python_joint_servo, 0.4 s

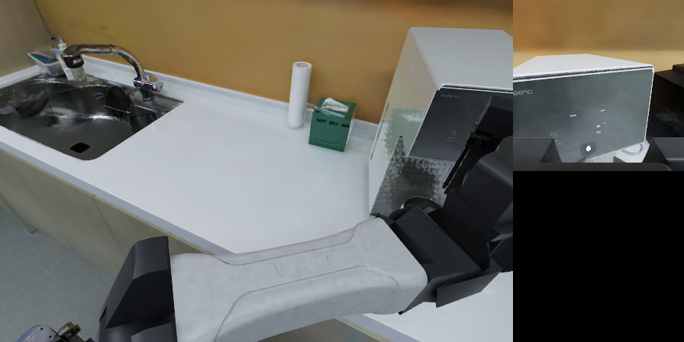R joints -45 115 109 9 -37 2, 495 -345 287, 99 -13 5, -13 -99 0, 29. Camera 70 -210 544, 67 36 -65, 47 -88 0
arm.servo_j([-0.782, 2.010, 1.905, 0.165, -0.649, 0.028])
arm.gripper.move(0.029)

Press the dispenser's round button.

arm.servo_j([-0.771, 2.014, 1.914, 0.154, -0.659, 0.046])
arm.gripper.move(0.030)
